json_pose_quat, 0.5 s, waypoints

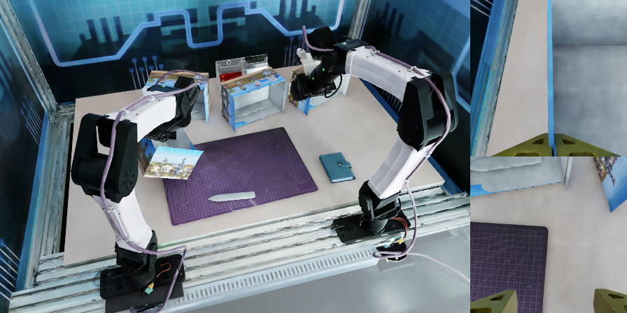R 359 -226 194, 53 9 -85, 13 -99 -3, 43. L 332 250 174, 54 54 -65, 18 -82 -54, 2. Camera -438 176 856, 67 -16 -73, -24 -97 -1
{"right": {"position": [0.359, -0.226, 0.194], "rotation": [0.031, -0.959, -0.058, -0.276], "gripper": 0.043}, "left": {"position": [0.332, 0.250, 0.174], "rotation": [0.298, -0.908, -0.003, -0.296], "gripper": 0.002}}

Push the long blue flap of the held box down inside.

{"right": {"position": [0.339, -0.298, 0.199], "rotation": [0.002, -0.954, -0.006, -0.300], "gripper": 0.044}, "left": {"position": [0.374, 0.273, 0.189], "rotation": [0.369, -0.869, 0.089, -0.317], "gripper": 0.000}}
